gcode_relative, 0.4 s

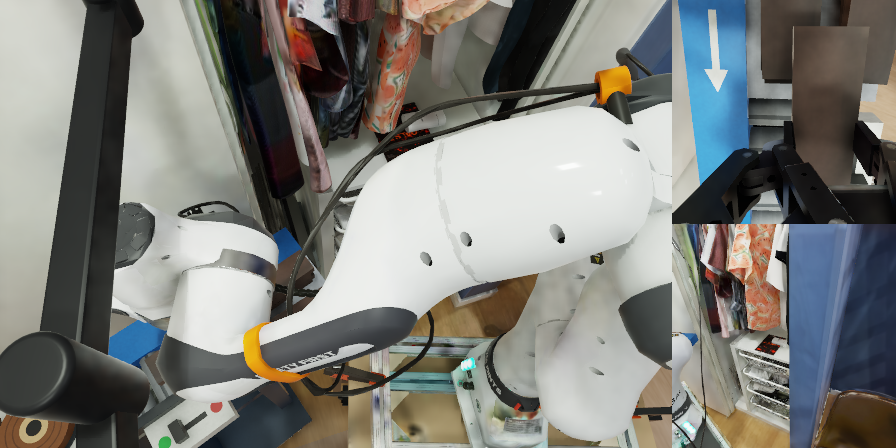R 529 -23 257, 2 2 -100, -63 78 0, 45. Camera 322 146 968, 1 -45 -89, -100 -2 0

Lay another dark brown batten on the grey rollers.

G91 G1 X53.6 Y16.2 Z-6.0 A0.1 B0.2 C-0.3 S5.2
